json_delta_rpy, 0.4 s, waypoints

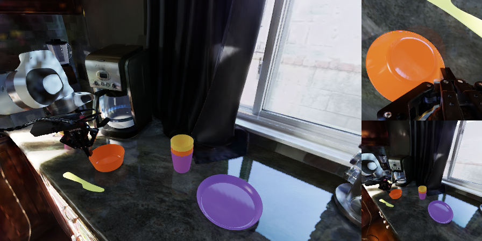R 418 194 58, 14 -15 -98, -69 69 -20, 2. Camera 209 -399 480, 68 56 -47, 64 -77 1

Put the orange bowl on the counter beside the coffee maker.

{"arm": {"position": {"x": -2.2, "y": -4.6, "z": -0.8}, "rotation": {"roll": 0.0, "pitch": -0.7, "yaw": -0.3}, "grip": 0.00}}
